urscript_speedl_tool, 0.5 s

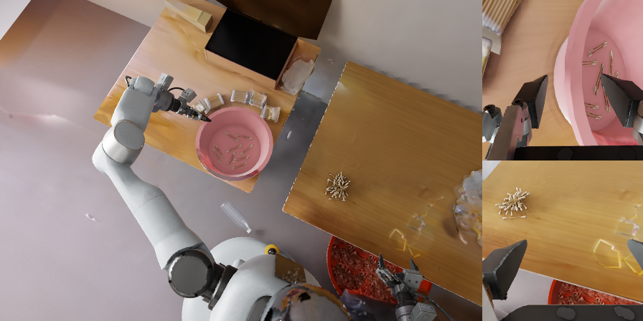R 508 1118 -44, 15 60 79, 98 0 -18, 98. L -151 1210 488, 67 74 -5, 60 -59 -54, 56. Camera 1314, -1 97 25, 100 1 0

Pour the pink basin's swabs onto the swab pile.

speedl(in_tool([0.000, 0.000, 0.000, 0.00, 0.00, 0.00]), a=5) # right
rq_move(0) # right
speedl(in_tool([0.001, -0.002, 0.041, 0.00, 0.00, 0.00]), a=5) # left
rq_move(112) # left
